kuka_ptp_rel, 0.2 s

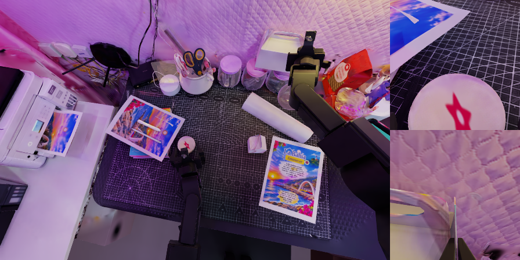R joints -66 -4 69 -35 -45 -43 19, 759 -65 266, 95 -18 -25, -11 -96 25, 2. L joints -9 -7 2 95 9 17 -20, 403 319 34, 86 29 -41, 32 -95 0, 90. Camera 232 195 828, 30 12 -94, 15 -99 -8

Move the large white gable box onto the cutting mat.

R: GRIP(1.2)
L: PTP_REL {A1 -2.56, A2 -1.30, A3 0.68, A4 6.39, A5 0.51, A6 -1.22, A7 -4.64}
L: GRIP(89.9)
